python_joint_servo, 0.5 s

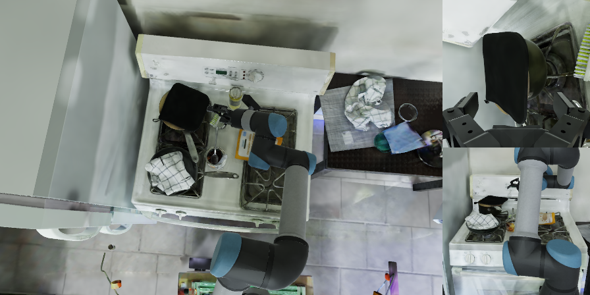R joints -188 -56 86 -133 -36 15, 747 226 362, 24 78 -58, -17 -55 -82, 85. Camera 351 165 1597, 21 2 -98, 10 -99 0
arm.servo_j([-3.289, -0.978, 1.508, -2.319, -0.631, 0.264])
arm.gripper.move(0.085)

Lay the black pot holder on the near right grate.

arm.servo_j([-3.286, -0.973, 1.507, -2.320, -0.630, 0.263])
